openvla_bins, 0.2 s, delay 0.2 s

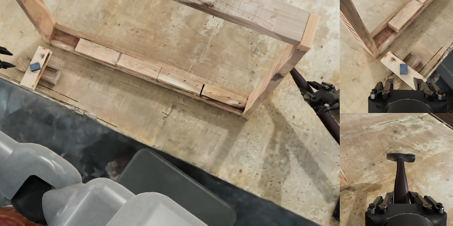R 453 -92 1277, -24 -40 89, 85 -53 -1, 35. L -521 -174 1245, 40 10 91, 32 92 -24, 44. Camera 1310, 0 -25 -97

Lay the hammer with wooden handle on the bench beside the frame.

118 170 118 129 125 118 0 128 128 128 128 128 128 126
